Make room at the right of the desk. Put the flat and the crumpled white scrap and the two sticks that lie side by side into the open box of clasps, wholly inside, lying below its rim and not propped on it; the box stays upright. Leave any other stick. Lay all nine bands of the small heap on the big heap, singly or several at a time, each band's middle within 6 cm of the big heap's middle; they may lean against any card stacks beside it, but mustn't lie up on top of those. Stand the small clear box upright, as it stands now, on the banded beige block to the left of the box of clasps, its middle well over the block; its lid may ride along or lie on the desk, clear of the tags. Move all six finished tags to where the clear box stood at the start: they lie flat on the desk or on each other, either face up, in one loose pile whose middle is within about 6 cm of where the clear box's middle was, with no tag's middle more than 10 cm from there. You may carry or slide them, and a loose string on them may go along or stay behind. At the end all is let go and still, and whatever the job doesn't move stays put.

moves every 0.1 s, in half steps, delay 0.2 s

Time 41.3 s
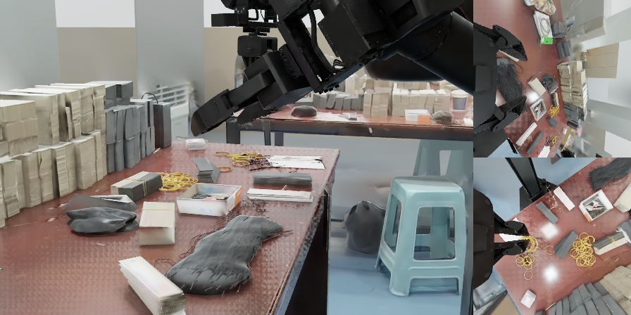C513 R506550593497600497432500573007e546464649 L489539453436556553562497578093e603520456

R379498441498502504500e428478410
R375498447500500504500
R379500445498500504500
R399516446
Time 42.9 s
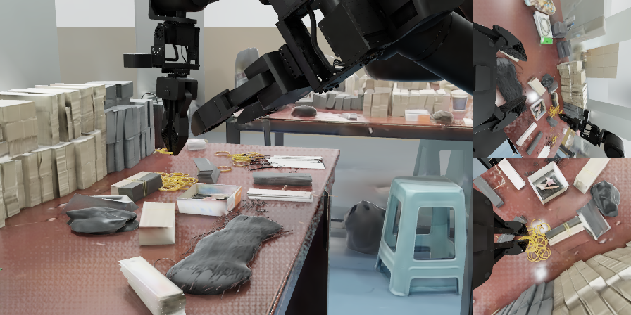C513 R463575570493600494432500573007e523470608 L489539453436556553562497578093e603520456

R504550502
R504530502500500500514e506524498
R504514502500500500512e504514504
R502504498498502500510
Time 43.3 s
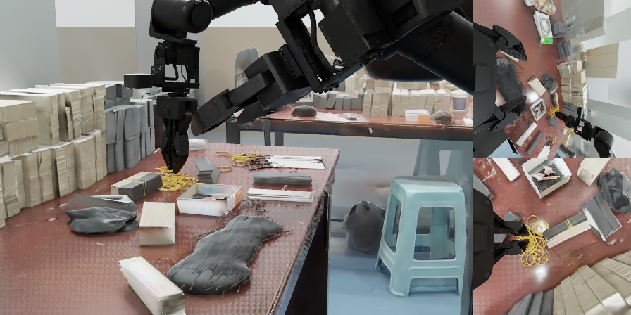C513 R463584570494600495432500573008e524475604 L489539453436556553562497578093e603520456

hold
R502504498
R504504498
hold
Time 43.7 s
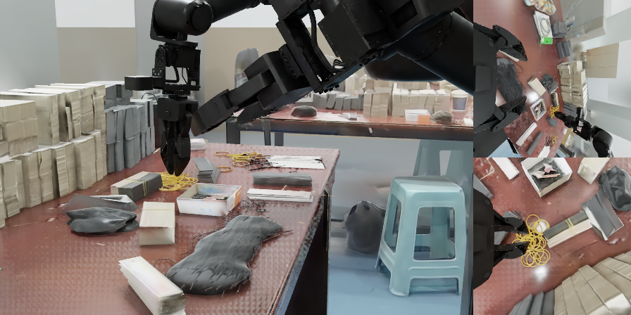C513 R463585570493600494433500574018e524477605 L489539453436556553562497578093e603520456

hold
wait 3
R504462506
R506426514
R521432562500514502500
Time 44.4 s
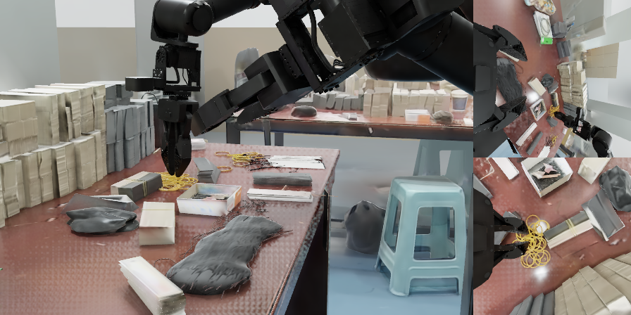C513 R465585570494600494433500574019e525477607 L489539453436556553562497578093e603520456

R546462603500530500500
R567492630500536498500
R569498620498534498500
R573502618498532498500
